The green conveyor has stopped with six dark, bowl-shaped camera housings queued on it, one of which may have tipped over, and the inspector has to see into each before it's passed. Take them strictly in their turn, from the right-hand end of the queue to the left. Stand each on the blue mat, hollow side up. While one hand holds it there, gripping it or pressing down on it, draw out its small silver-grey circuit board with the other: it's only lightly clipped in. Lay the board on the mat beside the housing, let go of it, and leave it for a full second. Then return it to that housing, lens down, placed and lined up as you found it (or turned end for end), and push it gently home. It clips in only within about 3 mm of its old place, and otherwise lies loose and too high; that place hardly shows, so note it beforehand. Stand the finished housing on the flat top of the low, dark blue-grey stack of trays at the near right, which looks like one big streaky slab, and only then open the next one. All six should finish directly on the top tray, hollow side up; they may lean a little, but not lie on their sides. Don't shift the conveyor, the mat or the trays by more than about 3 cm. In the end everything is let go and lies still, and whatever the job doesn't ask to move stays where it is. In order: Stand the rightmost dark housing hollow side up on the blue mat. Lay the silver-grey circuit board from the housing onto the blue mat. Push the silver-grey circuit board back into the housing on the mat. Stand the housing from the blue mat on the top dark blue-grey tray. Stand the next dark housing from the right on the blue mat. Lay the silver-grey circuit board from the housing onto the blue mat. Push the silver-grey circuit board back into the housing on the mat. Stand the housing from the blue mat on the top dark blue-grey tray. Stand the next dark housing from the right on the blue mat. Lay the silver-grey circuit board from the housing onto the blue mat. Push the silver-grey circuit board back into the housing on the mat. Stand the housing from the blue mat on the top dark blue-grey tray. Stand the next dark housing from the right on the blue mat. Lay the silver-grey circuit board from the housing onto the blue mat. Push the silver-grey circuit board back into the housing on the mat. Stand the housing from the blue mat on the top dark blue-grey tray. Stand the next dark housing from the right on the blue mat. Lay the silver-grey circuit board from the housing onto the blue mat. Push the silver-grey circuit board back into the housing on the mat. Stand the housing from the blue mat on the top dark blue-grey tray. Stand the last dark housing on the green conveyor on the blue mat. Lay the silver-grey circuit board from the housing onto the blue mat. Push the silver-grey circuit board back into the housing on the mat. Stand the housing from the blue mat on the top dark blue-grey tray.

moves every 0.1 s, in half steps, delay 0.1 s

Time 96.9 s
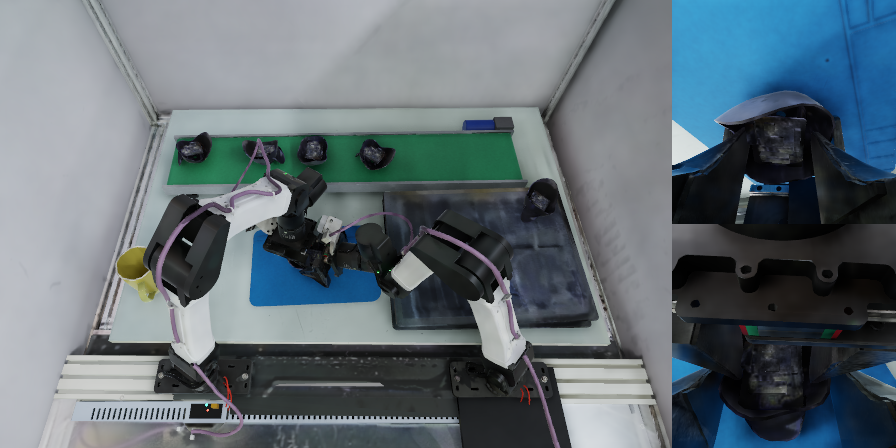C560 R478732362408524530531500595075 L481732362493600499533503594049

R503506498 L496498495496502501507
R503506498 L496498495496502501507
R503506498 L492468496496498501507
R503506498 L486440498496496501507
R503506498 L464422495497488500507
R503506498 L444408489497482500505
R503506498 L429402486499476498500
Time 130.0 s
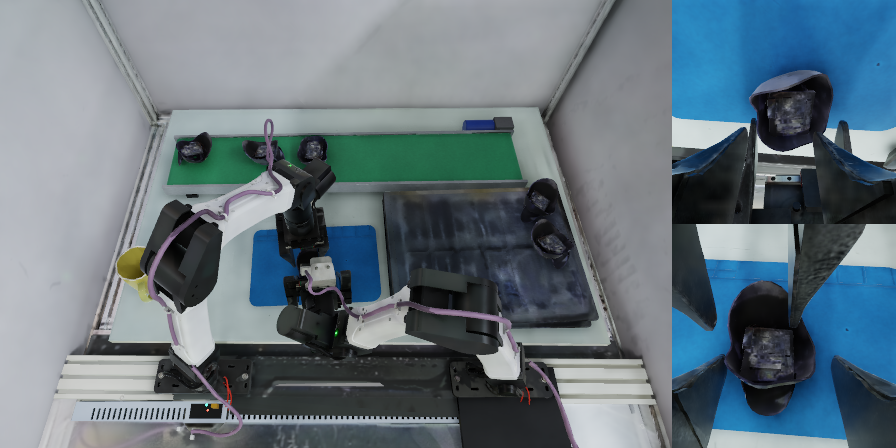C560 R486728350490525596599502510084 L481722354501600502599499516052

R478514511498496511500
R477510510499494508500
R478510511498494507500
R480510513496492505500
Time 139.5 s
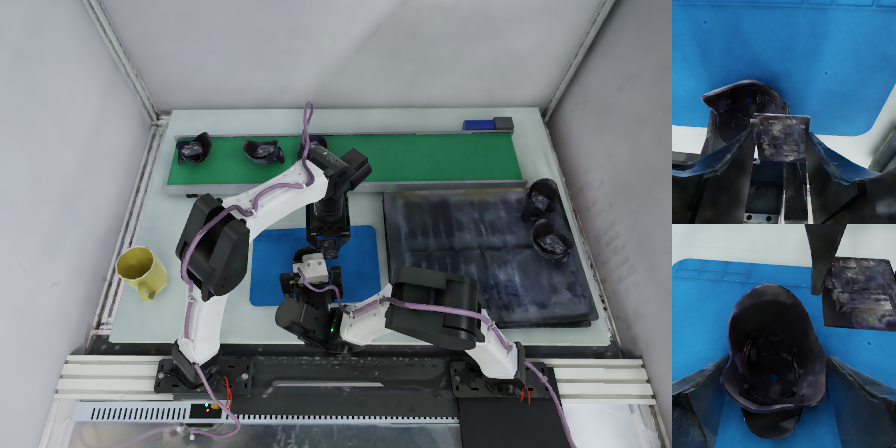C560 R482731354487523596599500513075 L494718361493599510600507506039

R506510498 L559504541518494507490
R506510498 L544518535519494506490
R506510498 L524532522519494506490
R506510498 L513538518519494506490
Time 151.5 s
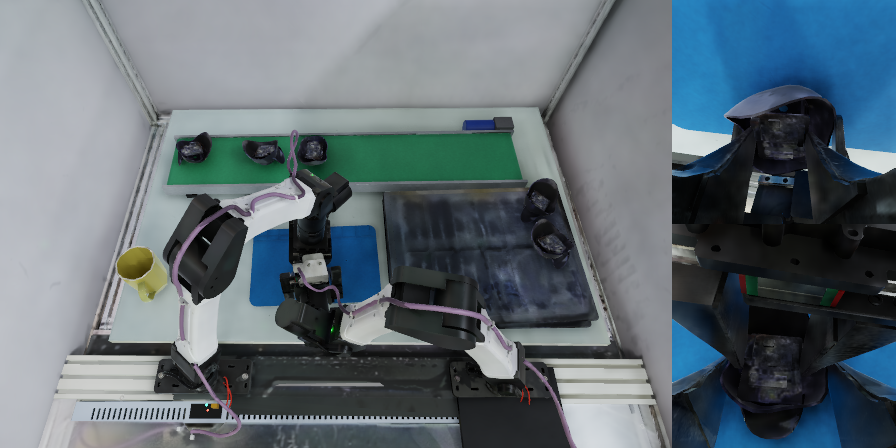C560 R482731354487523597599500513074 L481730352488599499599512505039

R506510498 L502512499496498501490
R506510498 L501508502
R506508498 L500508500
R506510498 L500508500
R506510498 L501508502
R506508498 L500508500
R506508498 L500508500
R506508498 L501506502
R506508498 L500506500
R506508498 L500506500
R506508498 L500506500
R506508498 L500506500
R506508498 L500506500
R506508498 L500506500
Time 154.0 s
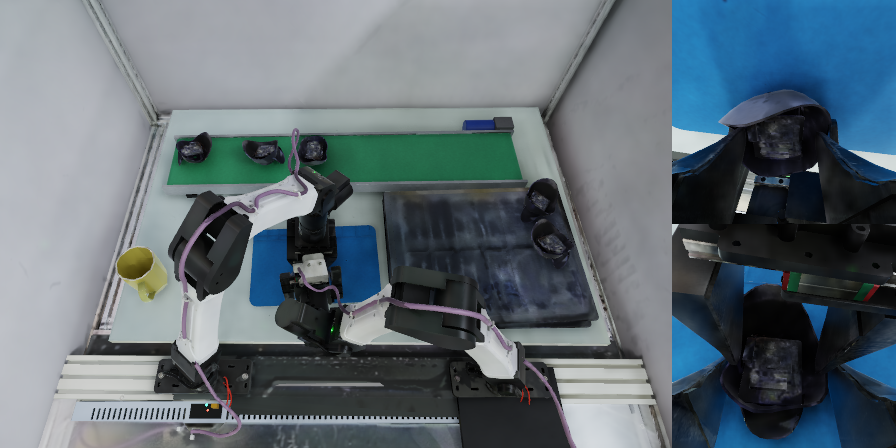C560 R482731354487523597599500513074 L482729353488599496599512507056

R506508498 L471398522503472500500
R506488498 L447416530504468499500
R504468499 L431434535504468499500
R506450498 L419446539506468498500
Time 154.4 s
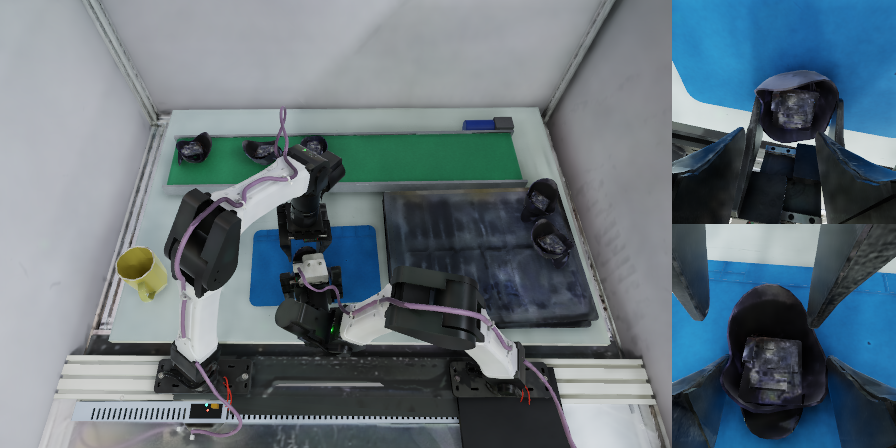C560 R482731354487523597599500513074 L478719356486599492597515517056

R504448499 L441452535509476496500
R503450500 L444452535512478493500
R495452504503500508490 L442454539514478495500
R491450504504502512490 L429454546514476495500
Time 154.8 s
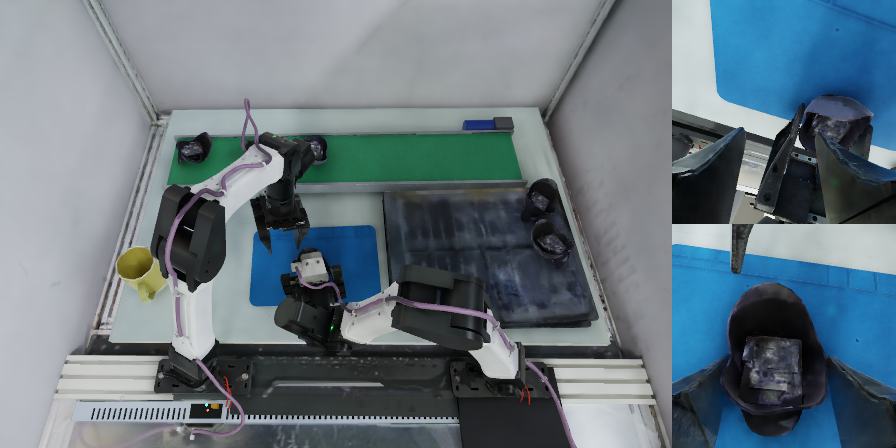C560 R484731353488527596599493515074 L467718361486598487594517531056

R489448506505502514490 L442456539514480495500
R489450506505502514490 L440456540515482496500
R488452507506502515490 L439456541515484496500
R483452508506502518490 L449456539515486496500
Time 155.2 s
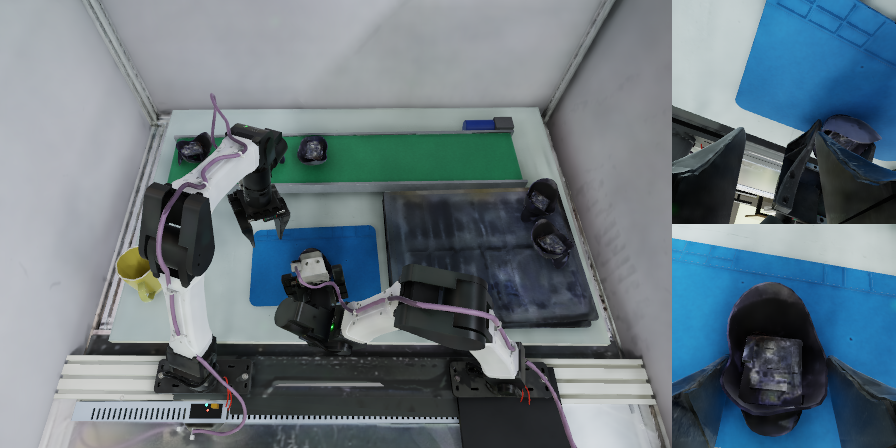C560 R485731353489528595598490515074 L456716366489598485588517544056

R482456506507502520490 L461460532515492496500
R483464508506502518490 L483468518513498498500
R486478505505502514490 L497472510512504499500
R491488504504502509490 L500472510512504499500
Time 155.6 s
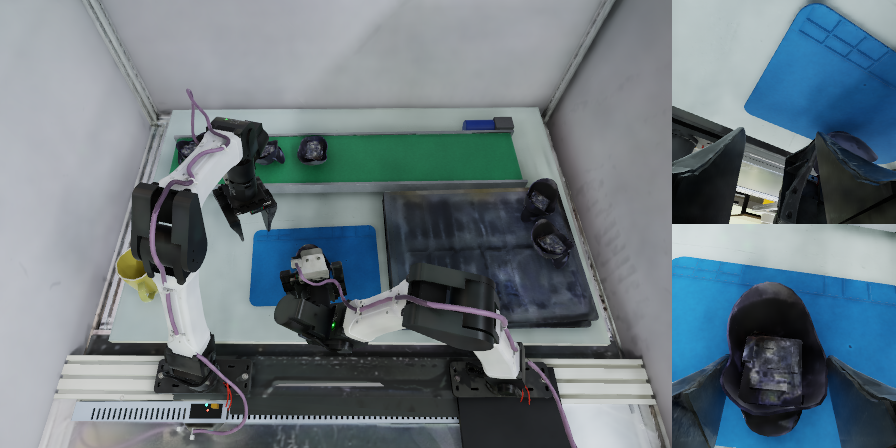C560 R484726353487526596599494515074 L451715369490599486586516549056

R495492504502502506490 L500472510512504499500
R498494504 L500472510512504499500
R500468503501506502490 L500472510512502499500
R501438502501510502490 L502474509512502499500
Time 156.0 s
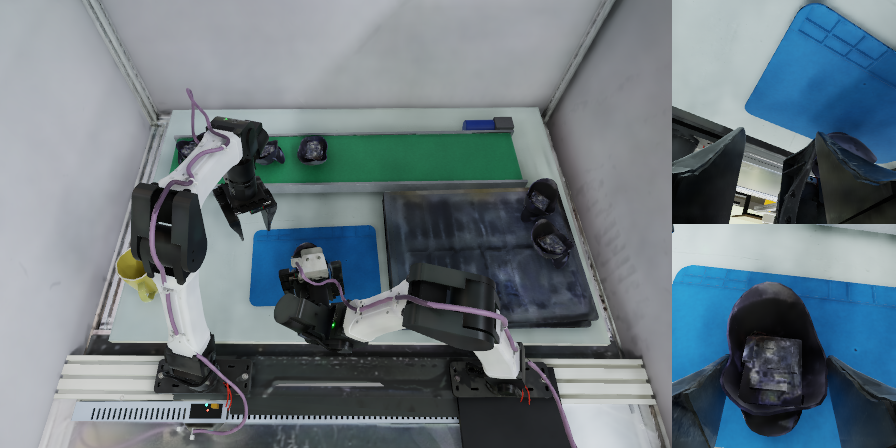C560 R482725353487525596599497515074 L451714369491599488586514549056

R501420502500510500490 L499482506507502500500
R522414506500516500490 L500492503
R544424509499520496490
R564442512497522490490 L500506500
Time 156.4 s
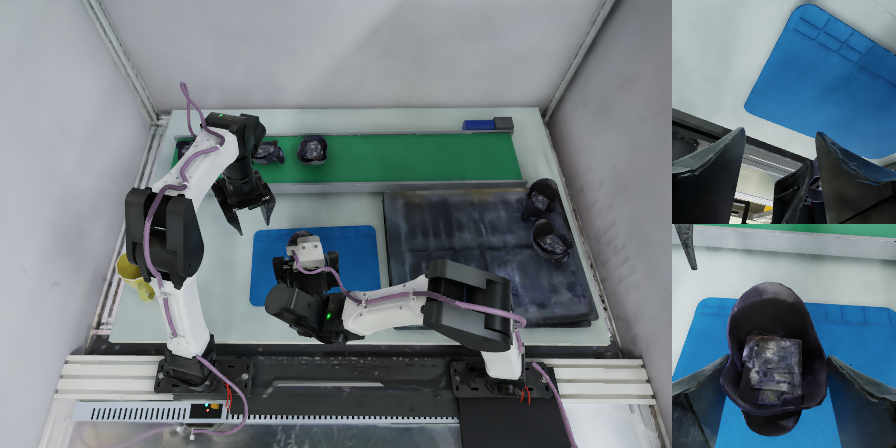C560 R481712355490523597599502510074 L451711370491599492587512549056

R586466520496524488490 L502506499
R598484526497524490490 L502506499
R606496528497524490490 L502506499
R589512518497518490490 L502506499
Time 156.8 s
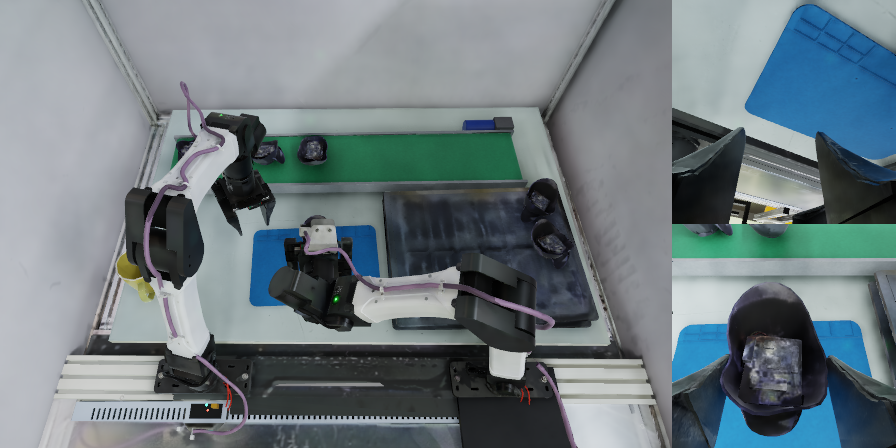C560 R490703359500523597600502500074 L451711370491599492587512548056

R591524514496518488490 L500506500
R592530516496516488490 L500506500
R606530520494520489490 L500506500
R589524515496516491490 L500506500
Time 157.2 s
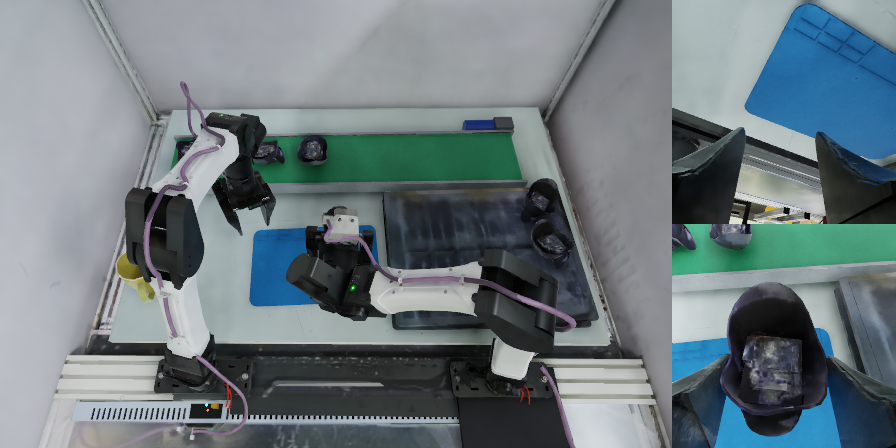C560 R502702363509523597600501491074 L451711370491599492587512548056

R585518516497516492490 L500506500
R586522515496516491490 L500506500
R598526521496518491490
R580524517496516491490
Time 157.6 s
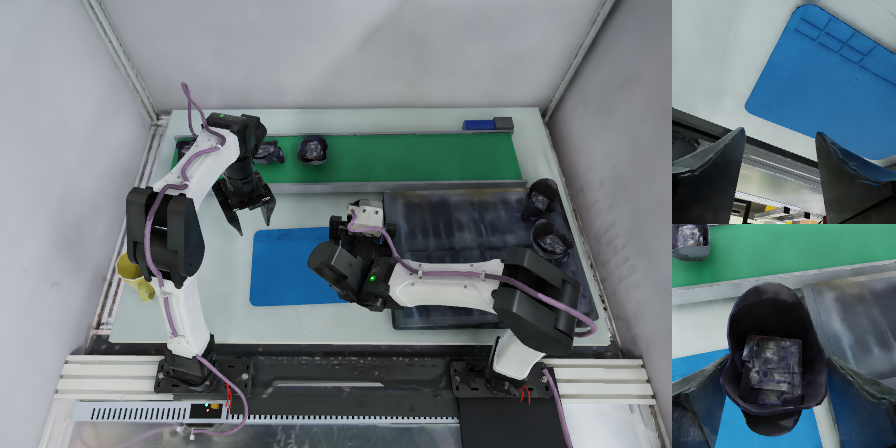C560 R514702367517523596598501482074 L451711370491599491587512548056

R576522515497514492490
R576522515495512494490
R592524518494516492490
R576522518494512492490
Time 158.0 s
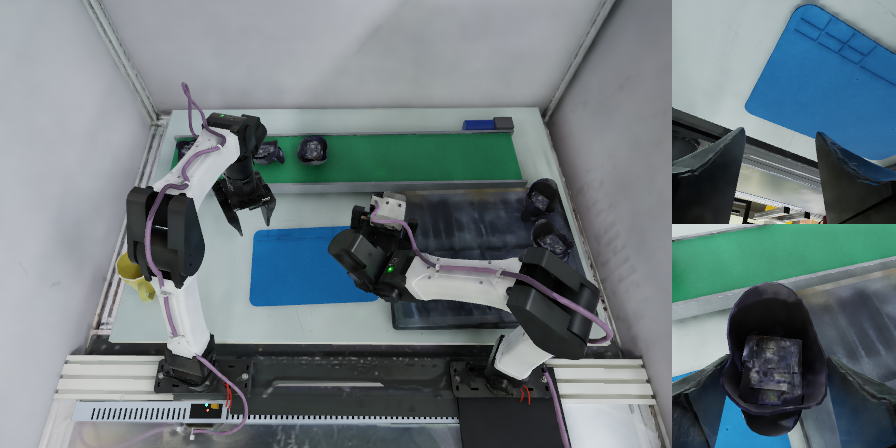C560 R529702372529522593595501470074 L451711370491599491587513548056

R568520517494510492490
R568526514492508493490
R583530520490512493490
R566528515491508494490
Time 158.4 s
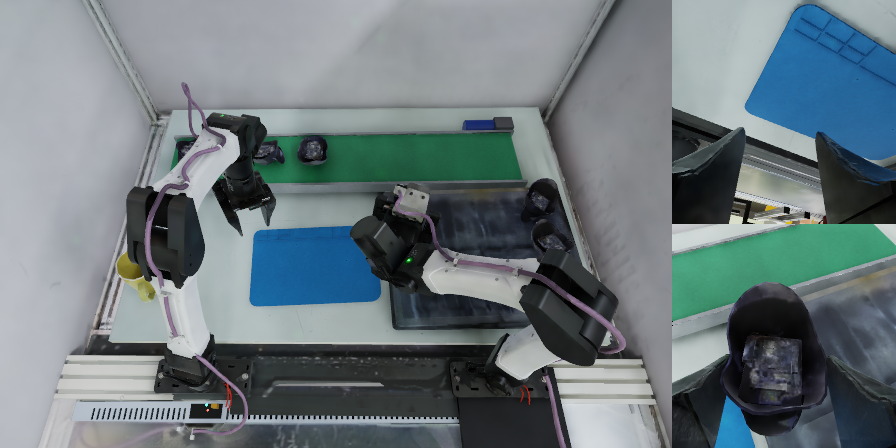C560 R539701375536521591593501462074 L451711370491599491587513548056

R560526517491506494490
R561530514491504494490
R576532521489508496490
R562528516490506497490
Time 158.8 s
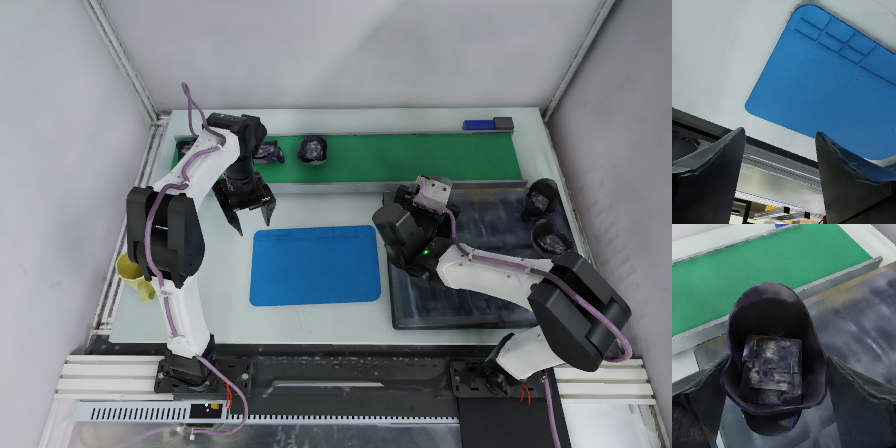C560 R551701379545521587589501454074 L451711370491599491587513548056

R556526518490504497490
R556528518490504497490
R571530521490506497490
R559530518490504497490
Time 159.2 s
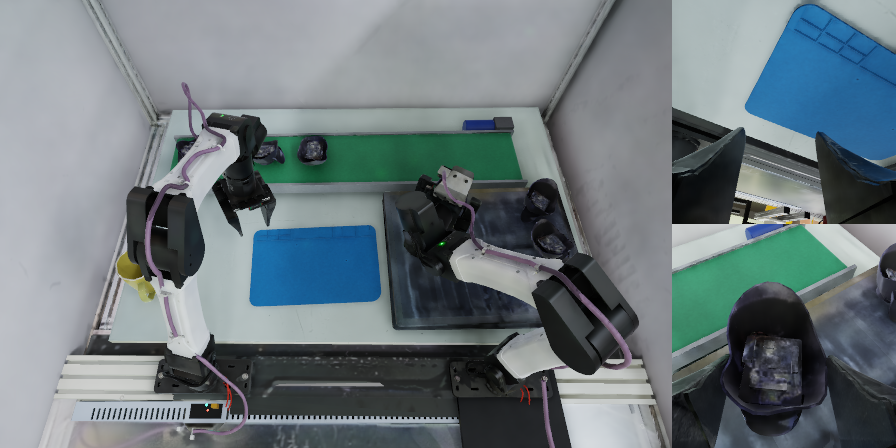C560 R562701383552521583584501446074 L451711370491599491587513548056

R554530519490502497490
R553532520492502499490
R568536527490506500490
R554540519489504498490
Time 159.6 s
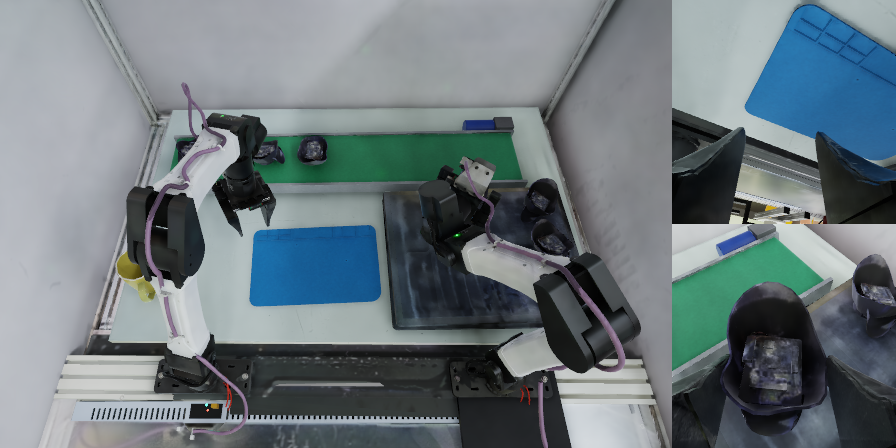C560 R574700387559520578580501439074 L451711370491599491587513548056

R538560517486502498490
R521574514486500498490
R518582514487500500490
R520580510490502500490
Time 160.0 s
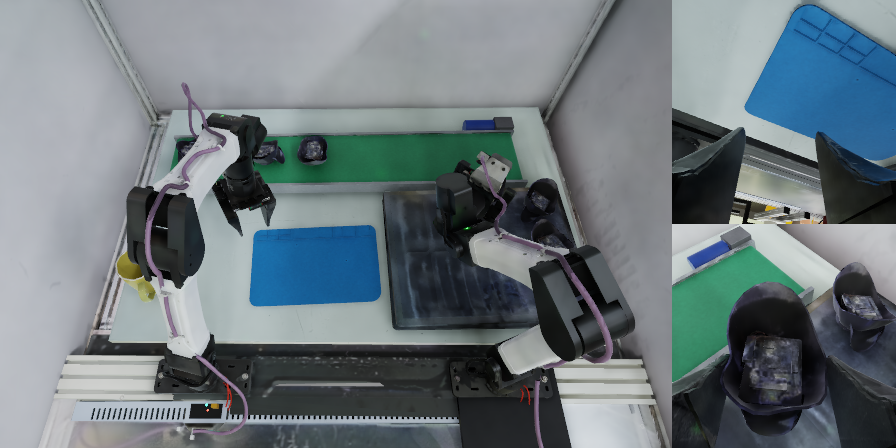C560 R583703390565521573575500434074 L451711370491599491587513548056

R514564505491500502490
R501558502493496500490
R496556498493494500490
R495560496490494500490
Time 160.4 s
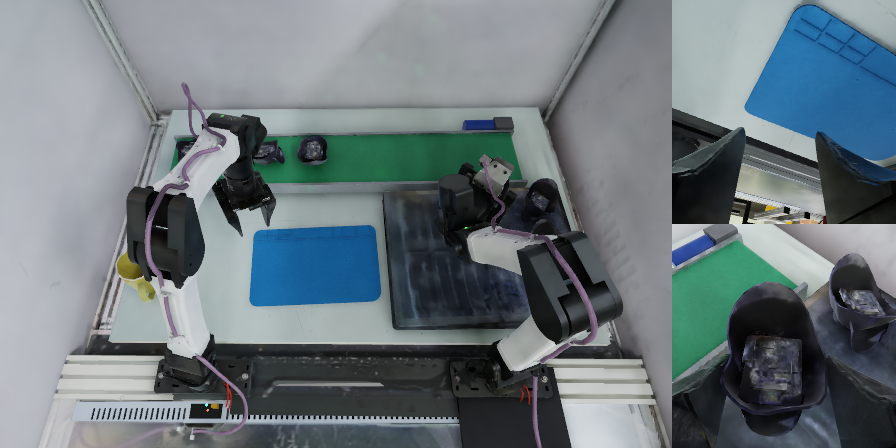C560 R586708392567520571573501431074 L451711370491599491587513548056

R495560494487494500490
R495556494490494500490
R495556494490494500490
R496558491490494500490
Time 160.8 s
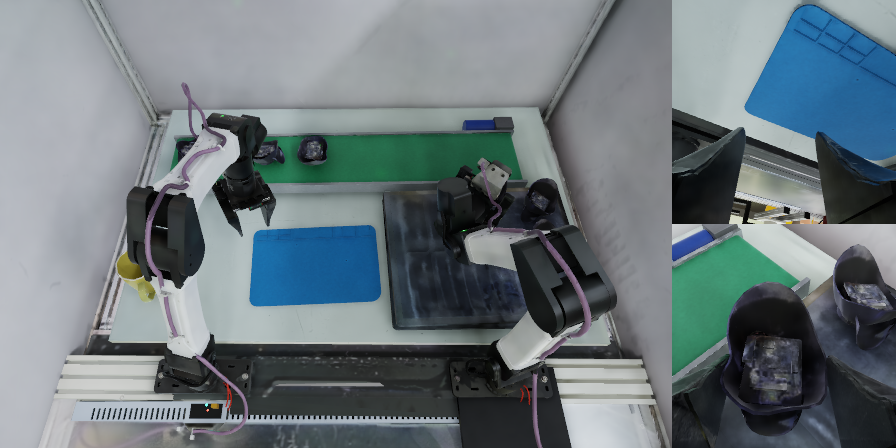C560 R586711392567521571573501431074 L451711370491599491587513548056

R497552492490494500490
R496546491490494500490
R497540492490494500490
R496540491487494500490
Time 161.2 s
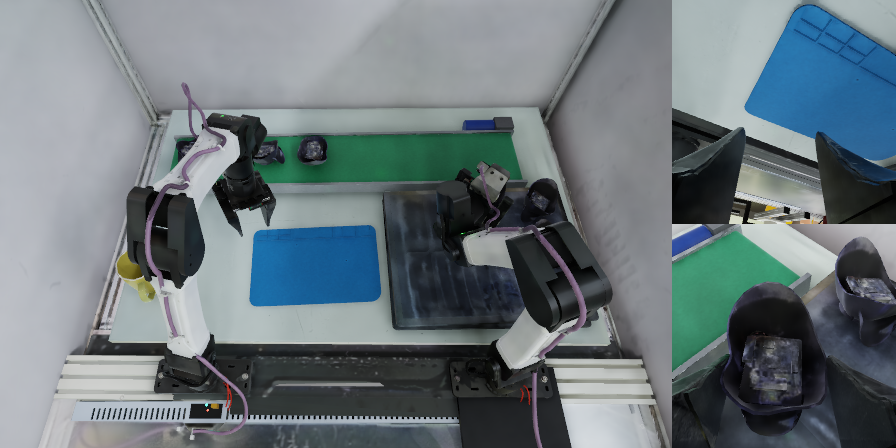C560 R586713392567520571573502431074 L451711370491599491587513548056

R496542491487494500490
R496542491487494500490
R496540491487494500490
R496528495490494500490
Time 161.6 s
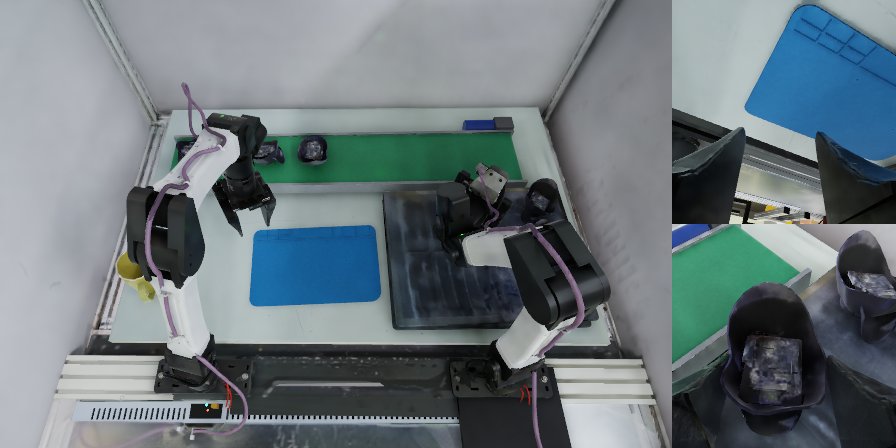C560 R586717391566523571573498432074 L451711370491599491587513548056

R496510498
hold
hold
hold
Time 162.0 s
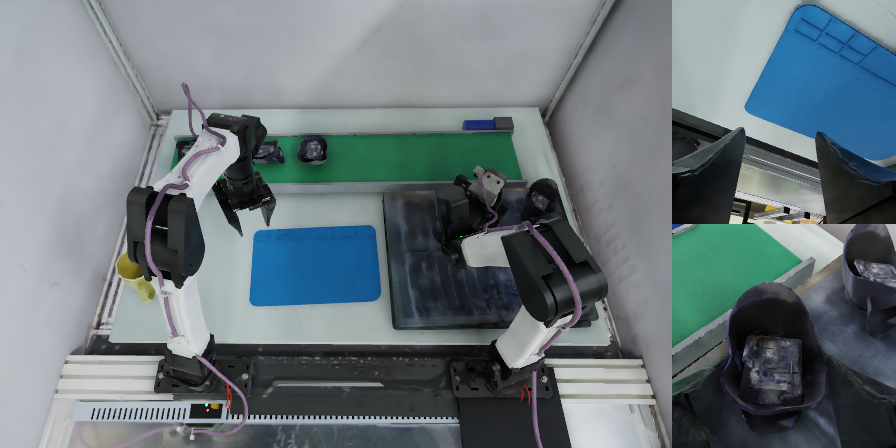C560 R585718391565524572575498433074 L451711370491599491587513548056

hold
R502502499499500498514
R502502499500500500511
R502500499500500500510
hold
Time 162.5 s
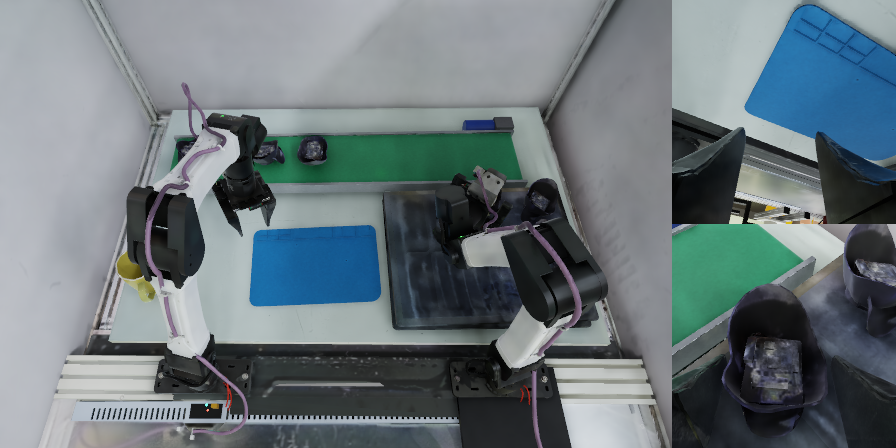C560 R585718391565524572575498434084 L451711370491599491587513548056

hold
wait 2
R490480487
R478462474
R465430461
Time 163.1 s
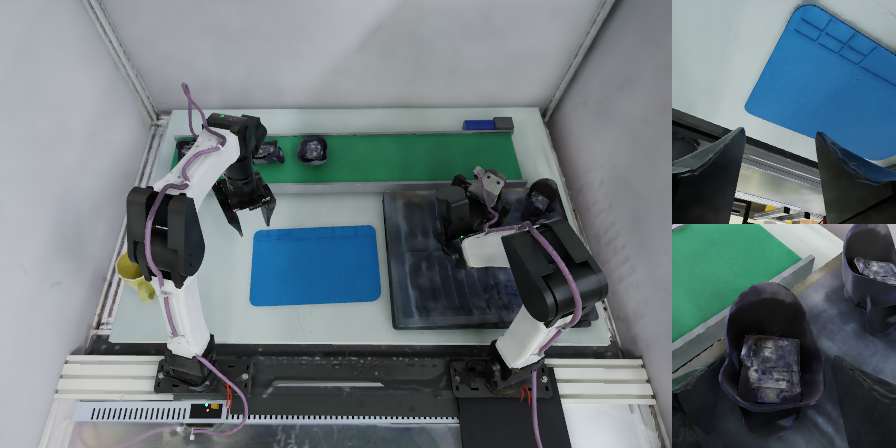C560 R585718390565525572575497434084 L451711370491599491587513548056

R458404454
R466398458502506499500
R477398470502508499500
R491430482500510497500
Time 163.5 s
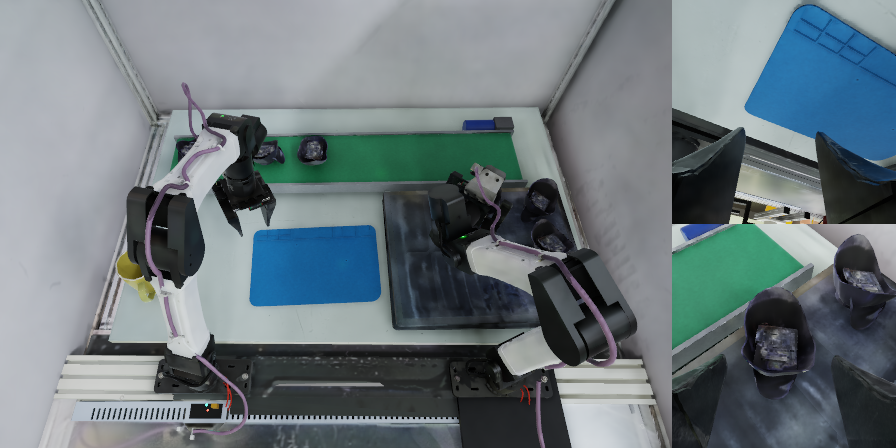C560 R579706385562525574577499436084 L451711370491599491587513548056

R499464486498510497500
R501486492498508497500
R499486498500506497500
R495478504506506498500
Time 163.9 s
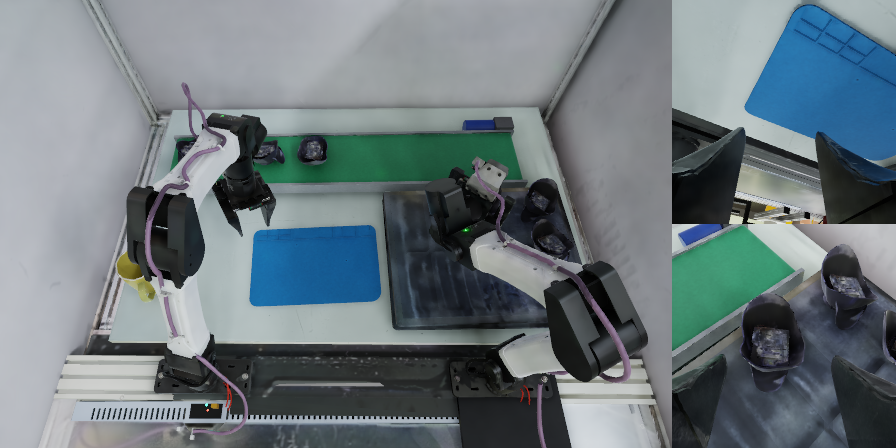C560 R579702382564526572575495434084 L451711370491599491587513548056

R493474508508504501500
R493476508508504501500
R496486505506502501500
R498496501
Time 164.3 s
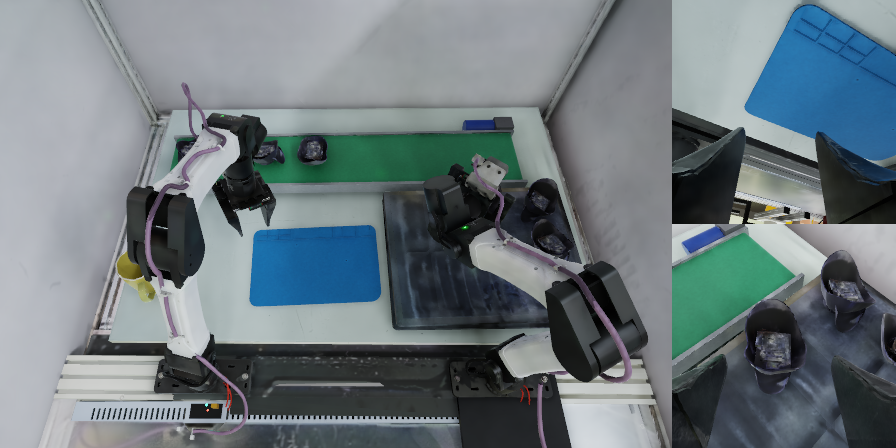C560 R578699383565524572574497433084 L451711370491599491587513548056

hold
hold
hold
hold
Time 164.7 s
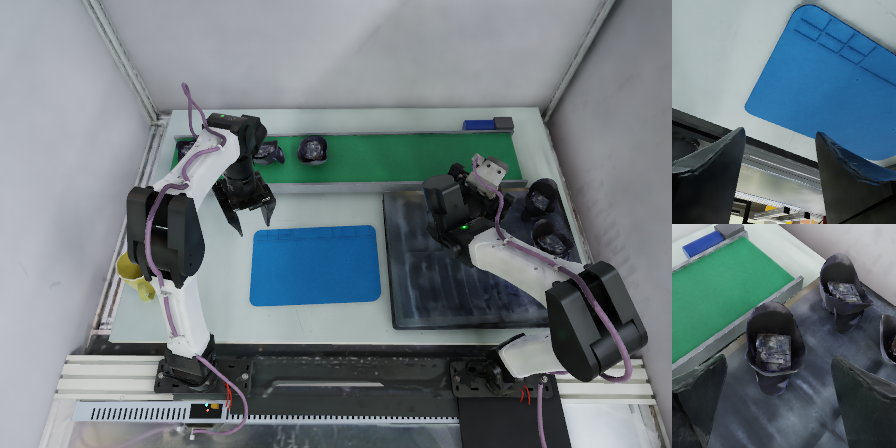C560 R578698383566524571574497433084 L451711370491599491587513548056

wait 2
L513496520505486494480
L523492540512472489480
L536490561517458482485
L544486577520450477500
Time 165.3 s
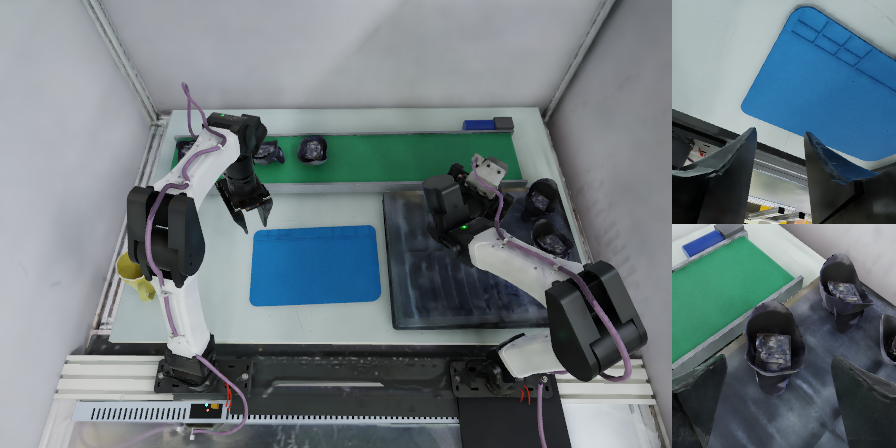C560 R578699383566524571574497433084 L452711372492599492584511552037

L547484582521444474500
L545484586519442473500
L545484586521440472500
L546482588521440472500
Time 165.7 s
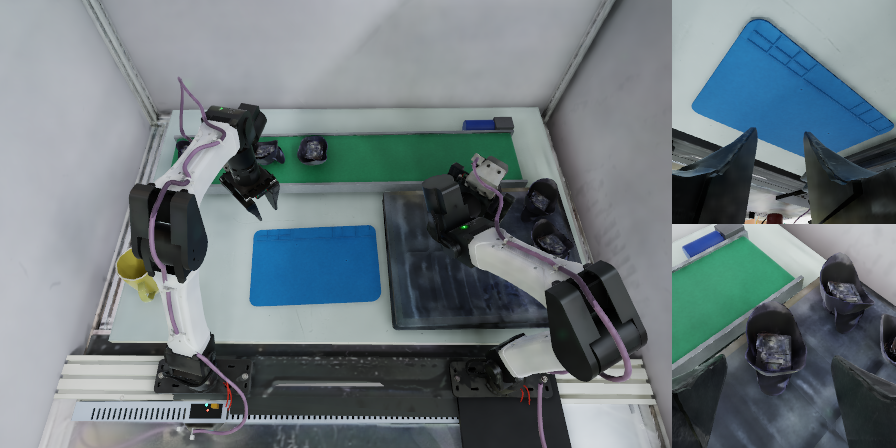C560 R578698383566524571574498433084 L458710381502600500571499571037

L546480588523440470500
L546478593524440472500
L545478596524440472500
L546478598524440472500
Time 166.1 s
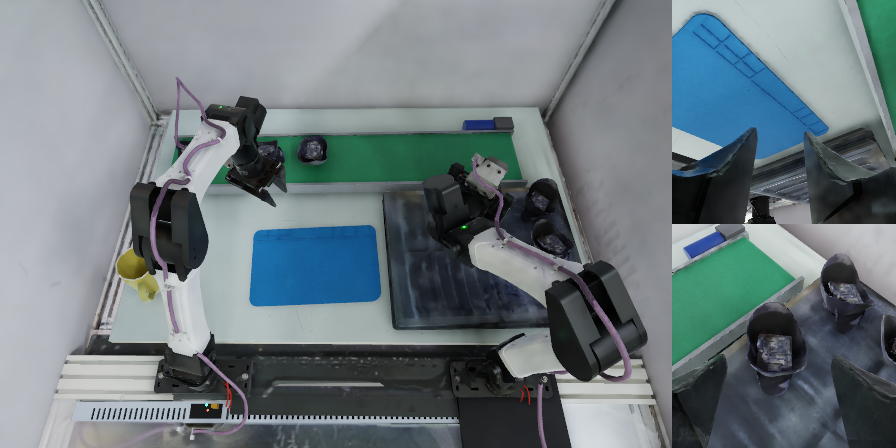C560 R578698383566524572574498433084 L464709392511599511546485587037

L549476598524440469500
L549474598525442471500
L541476577522458476500
L542482569519462478500
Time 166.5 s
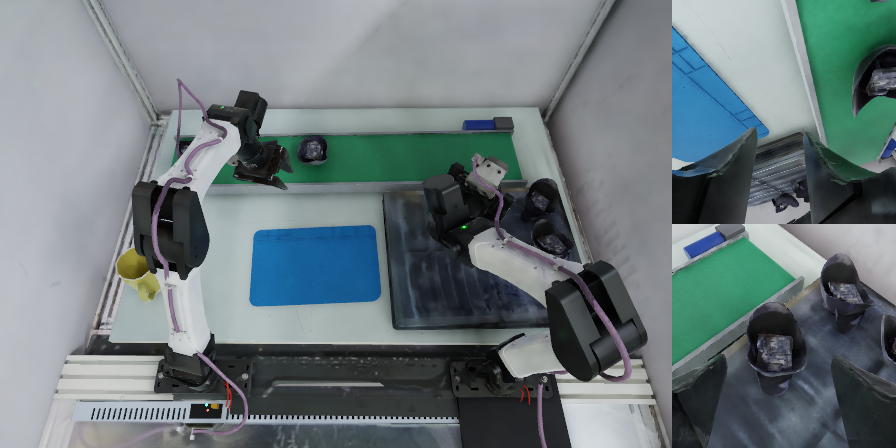C560 R578698383566524572574498433084 L468708402515596523523474594037

L540486563517464480500
L539490561516466481500
L529494548512474483500
L524502542510478487500
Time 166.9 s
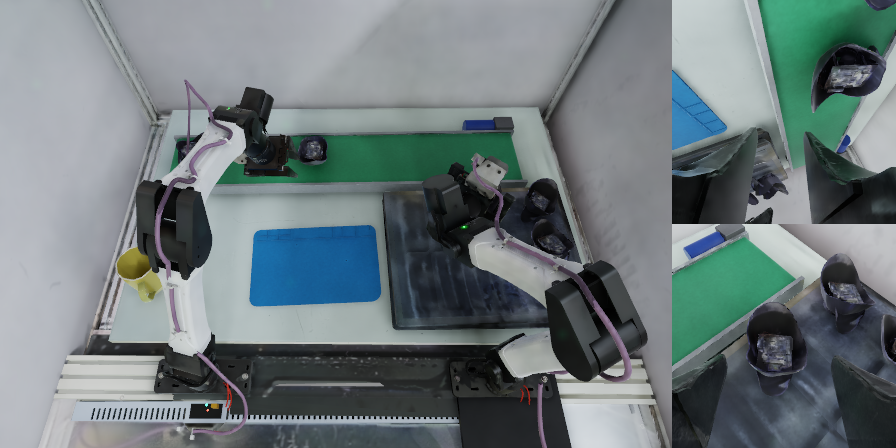C560 R578698383566524572574498433084 L472706409518593532506467594037

L521506534509482488500
L521508532508484491500
L520510530508486491500
L520508530510488493500
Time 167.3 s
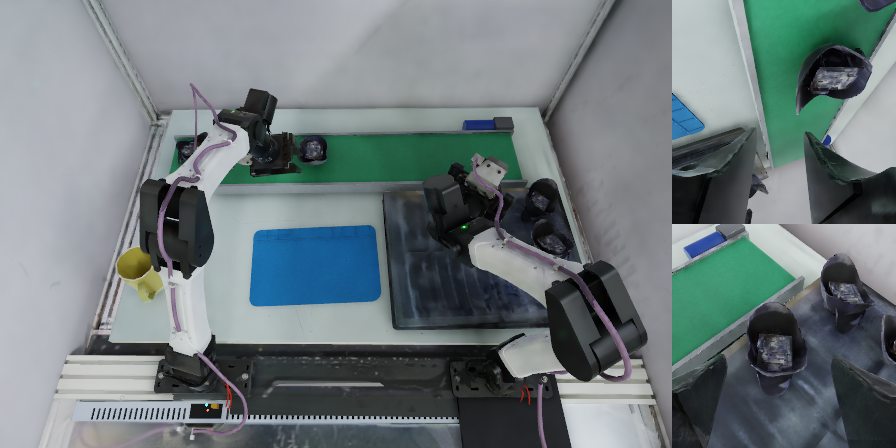C560 R578698383566524572574498433084 L475707413520592535496465594037

L517508530508488494500
L517508530509488496500
L514506525509490496500
L511502522508494497500
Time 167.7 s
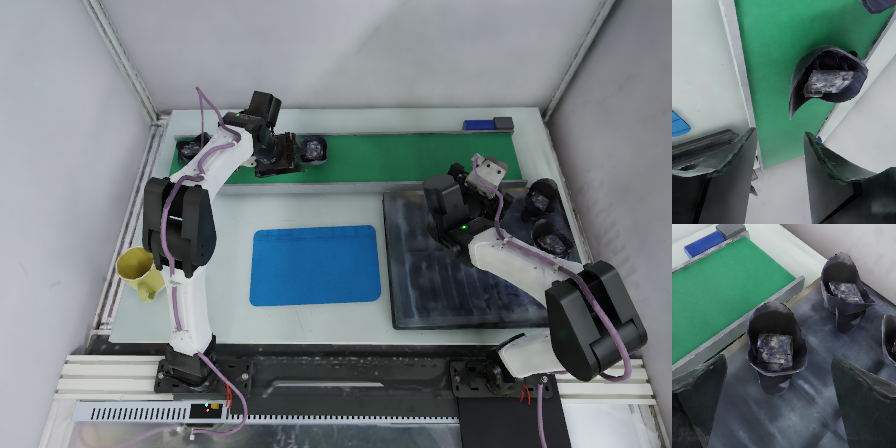C560 R578699383566524572574498433084 L476709415520591537491464593037

L508498517506496498500
L508494517506496498500
L506494515506498498500
L506494515506498498500
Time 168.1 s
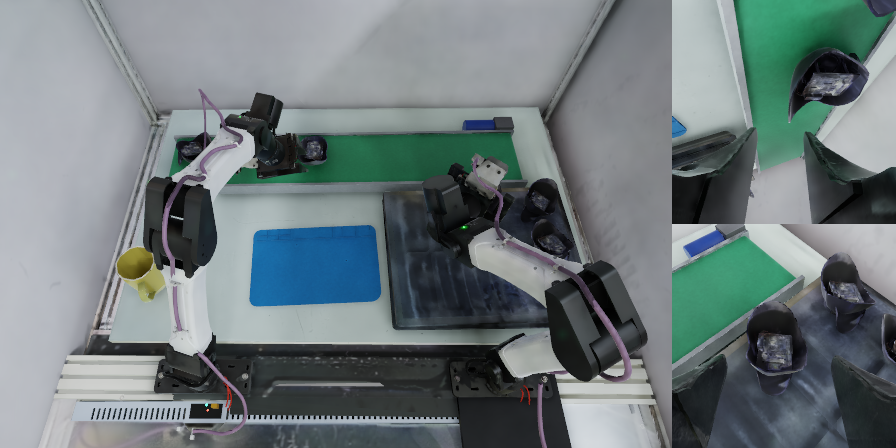C560 R578699383566524572574498433084 L476710415520590538489464593037

L506494515506498498500
L506494511
L505494506
L504492505
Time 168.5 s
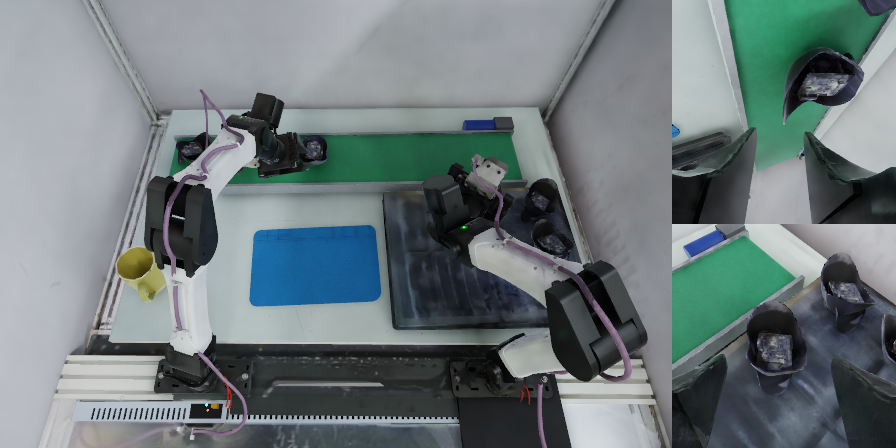C560 R578699383566524572574498433084 L477710417520590539488462592037

L500494503
L498496501
L498496501
L498496501
L498496501
L498496501
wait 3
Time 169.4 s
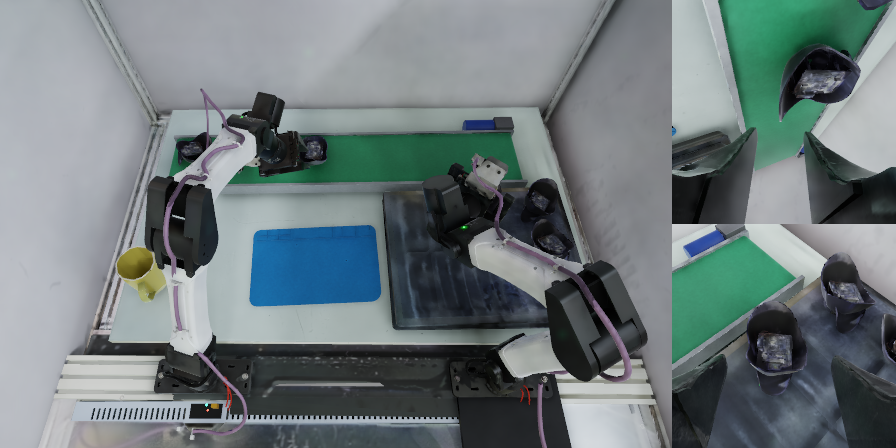C560 R578699383566524572574498433084 L477709417520589540488461591037

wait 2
L501510504502502499500
L504520509503504500500
L509530516504506499500
L512542516503508498500
L515550514502508499500
L517552512502508499500
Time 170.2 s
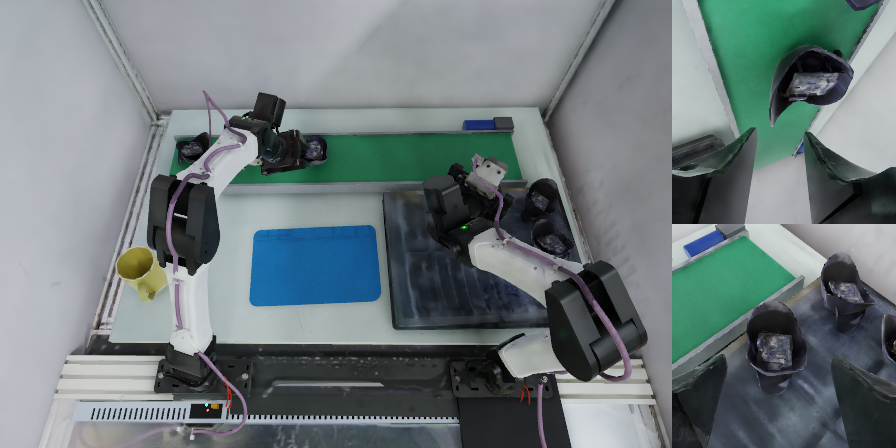C560 R578699383566524572574498433084 L478711420521588543488458590037

L518552511500508500500
L522552509498506501500
L518542501497506500500
L516526498498506501500
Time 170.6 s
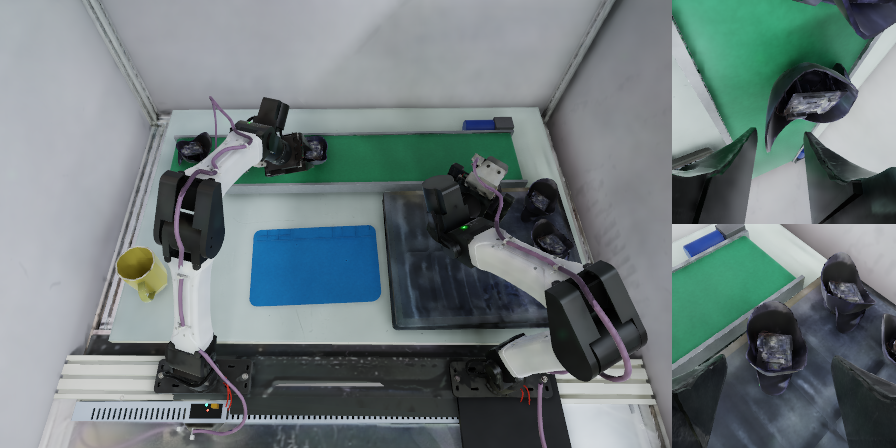C560 R578699383566524572574498433084 L480717423521588543489458590037

L512510496500506500500
L509508496
L509508496
L511508494
L508508494500506500464
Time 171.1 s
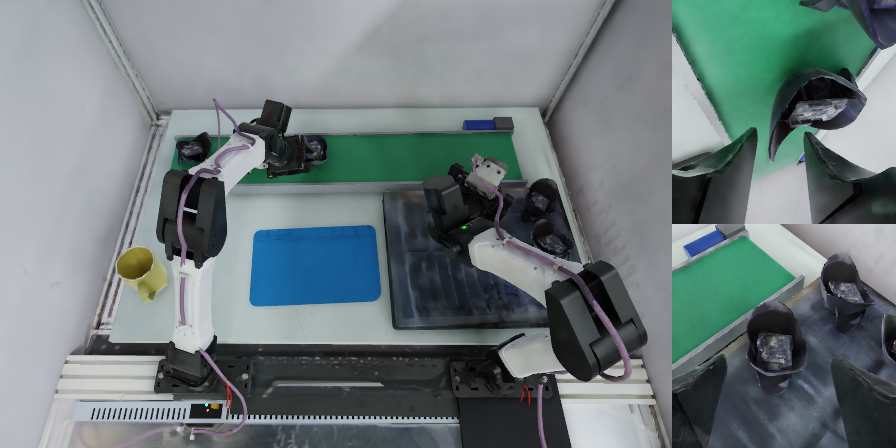C560 R578699383566524572574498433084 L480718423521588543489458590037

L508508494500504500464
L504510495497504500476
L501510494
L499508496
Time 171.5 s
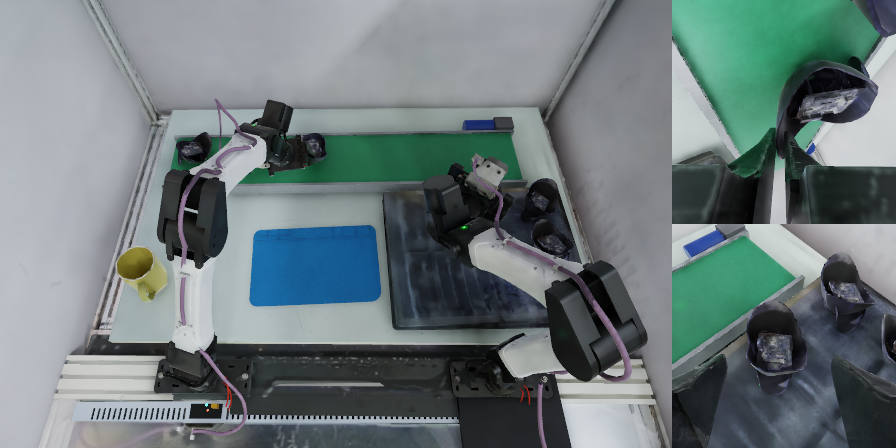C560 R578699383566524572574498433084 L481718423522587544491457590005

L499506496
L499492496
L499478496
L498464497
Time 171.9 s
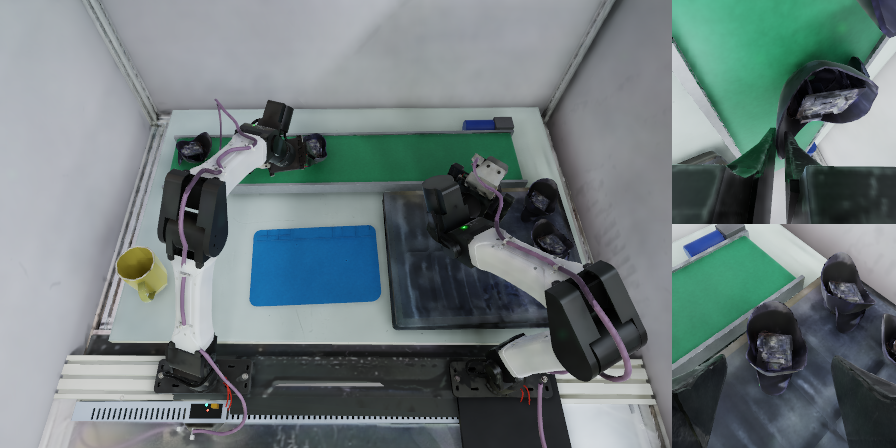C560 R578699383566524572574498433084 L482718423522587543491457590005

L498450497
L497454500
L497466500
L496478498
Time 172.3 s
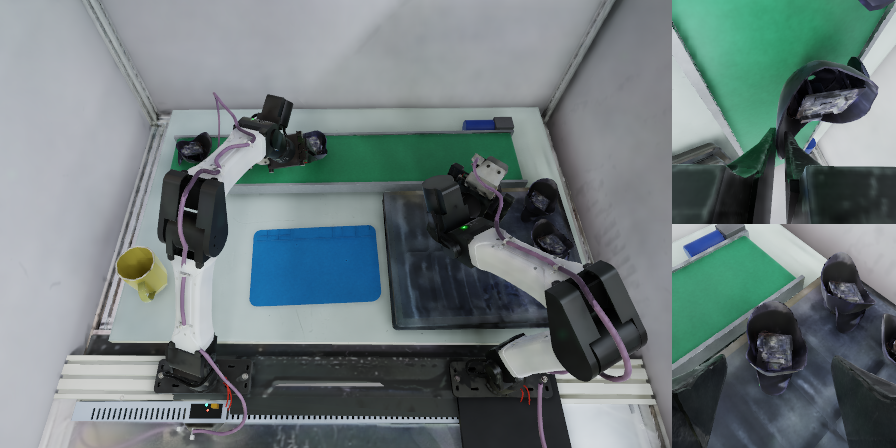C560 R578699383566524572574498433084 L482715423523588542492459591005

L497478500
L497476502
L498476504
L498476504
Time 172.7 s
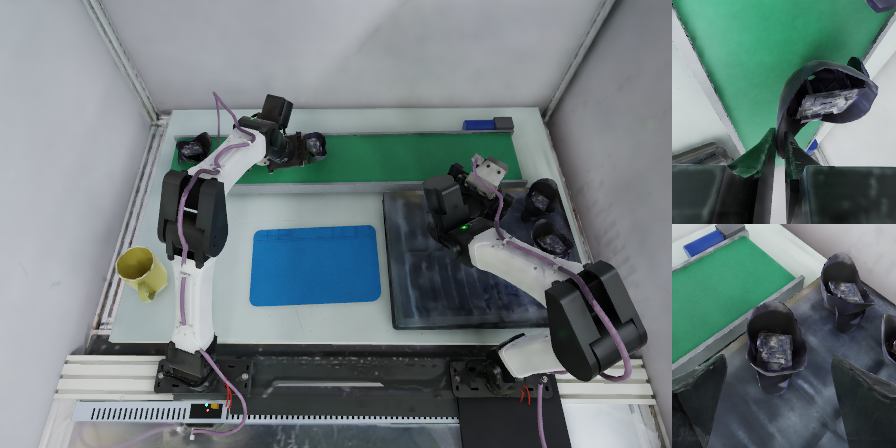C560 R578699383566524572574498433084 L482715422522589541492460591005

L498480504
L497484502
L497488502
L497488502
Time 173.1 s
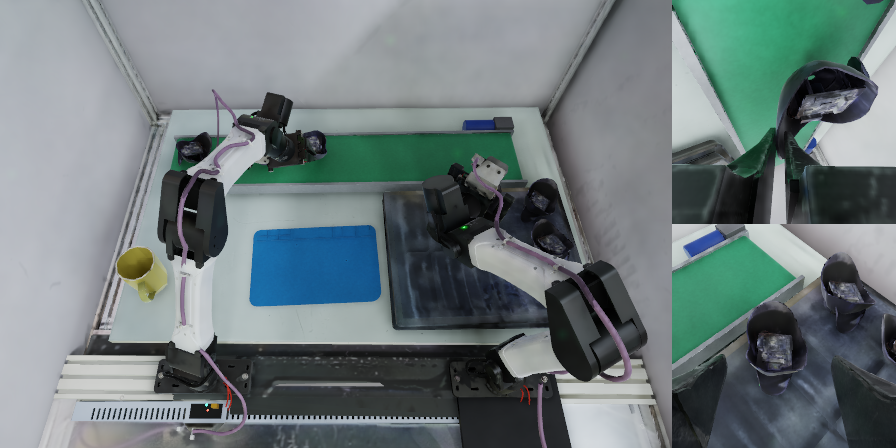C560 R578699383566524572574498433084 L482714422522589541492460591005

L497488502
L498490501
L497490502
L497490502
L498490501
L500490500
L500494500
